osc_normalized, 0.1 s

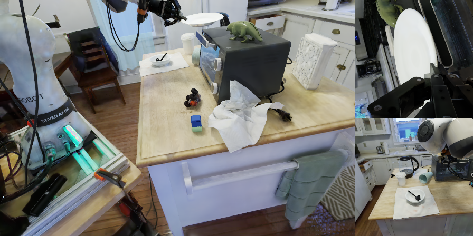R 598 -52 261, 25 -86 -45, -10 44 -89, 3. Camera -27 -644 392, 51 61 -61, 69 -71 -12

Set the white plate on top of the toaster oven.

[0.070, -0.029, -0.040, 0.004, 0.003, 0.043, 1.00]
